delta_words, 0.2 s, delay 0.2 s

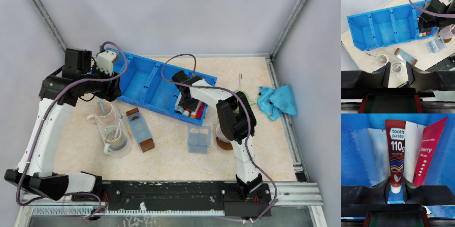R 66 934 554, 14 92 36, 92 1 -40, 34. L -221 645 463, 38 69 62, 86 -1 -52, 48. Camera 964, -2 87 49, 100 3 0

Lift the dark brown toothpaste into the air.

R right 1 down 25 near 4 tipnear 1 tipright 1 open 1 L right 0 open 1
